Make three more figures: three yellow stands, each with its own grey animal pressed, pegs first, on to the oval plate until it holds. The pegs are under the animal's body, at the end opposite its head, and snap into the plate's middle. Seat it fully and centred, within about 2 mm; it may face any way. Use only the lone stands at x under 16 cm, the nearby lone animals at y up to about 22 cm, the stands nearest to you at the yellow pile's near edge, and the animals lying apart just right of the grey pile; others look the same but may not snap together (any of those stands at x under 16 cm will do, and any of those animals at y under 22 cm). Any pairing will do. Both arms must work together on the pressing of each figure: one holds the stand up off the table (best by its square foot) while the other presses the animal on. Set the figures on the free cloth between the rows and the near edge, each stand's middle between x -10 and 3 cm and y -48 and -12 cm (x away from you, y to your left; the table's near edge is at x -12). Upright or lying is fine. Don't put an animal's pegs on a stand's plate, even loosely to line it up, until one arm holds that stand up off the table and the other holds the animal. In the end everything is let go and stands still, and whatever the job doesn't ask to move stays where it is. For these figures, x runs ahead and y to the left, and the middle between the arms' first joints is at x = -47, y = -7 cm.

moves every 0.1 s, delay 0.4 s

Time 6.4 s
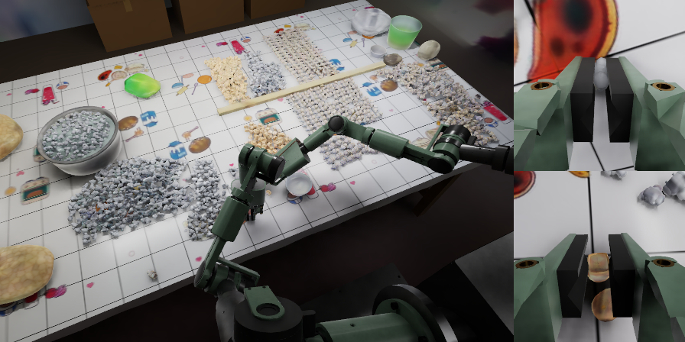C555 R504743408429568482468492594013e631679384 L498746375501600500600499509007e475697311

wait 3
R500491500498501500490 L500494500
R500482500496503499490 L500489500501501500494
R503469500488509496490 L499477500503502499494
R506460500480514493490 L499467500505502498494
R510472501474517492490 L503462504513507496494
R514488500470520491490 L506461506520511494494
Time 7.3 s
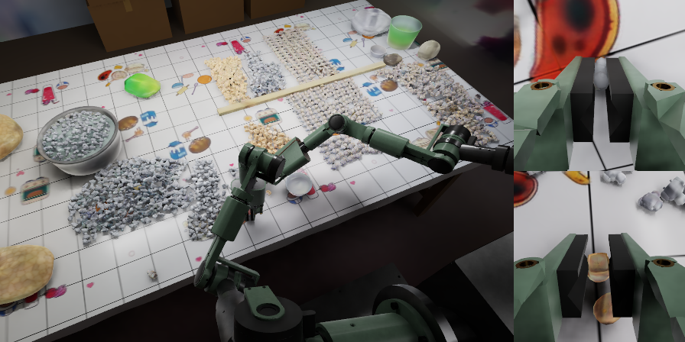C555 R504740408429567481470496595013e631678385 L498744375500600500600500508007e474697311

R515494499470521490490 L508471506523513492494
R515495498469521490490 L509482506525514491494
R516496498469521490490 L508487505525513491494
R516496499469522490490 L508488505525513491494
